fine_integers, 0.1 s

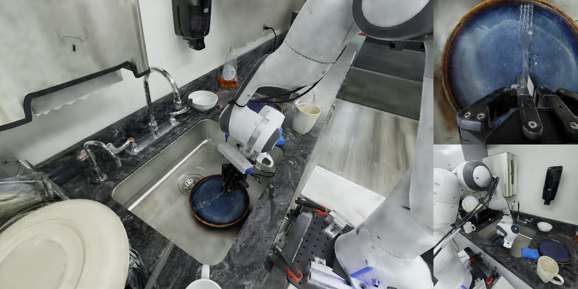R 444 25 -110, 15 48 -87, 95 -30 0, 10. Camera 206 450 533, 43 -63 -65, -80 -60 5
44442,2498,-11043,-22355,-16368,-6015,994

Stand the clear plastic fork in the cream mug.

44291,2375,-10731,-22350,-16356,-6006,3
